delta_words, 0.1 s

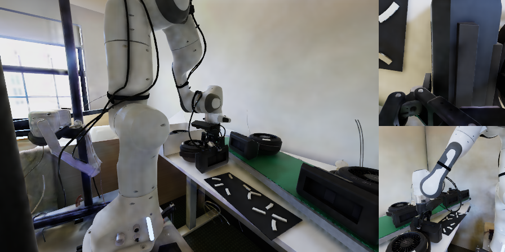R 124 300 777, 0 100 0, -61 0 79, 85. Camera 381, 0 20 98, 100 -1 0

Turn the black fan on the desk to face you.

R right 0 tipaway 0 open 1
